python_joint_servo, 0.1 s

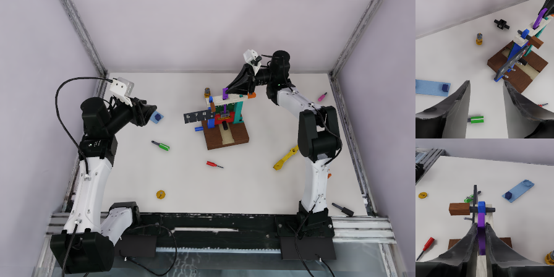R joints 13 123 93 35 -88 5, 434 -33 258, -20 98 0, 98 20 0, 8. L joints 4 54 50 -7 37 1, 319 232 319, 82 -55 -15, -54 -84 11, 36. Camera -185 27 990, 49 1 -87, 1 -100 -1
right.servo_j([0.226, 2.150, 1.626, 0.605, -1.536, 0.092])
right.gripper.move(0.008)
left.servo_j([0.071, 0.946, 0.872, -0.129, 0.652, 0.016])
left.gripper.move(0.036)

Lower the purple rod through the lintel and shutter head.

right.servo_j([0.219, 2.147, 1.620, 0.616, -1.532, 0.095])
right.gripper.move(0.000)
left.gripper.move(0.035)
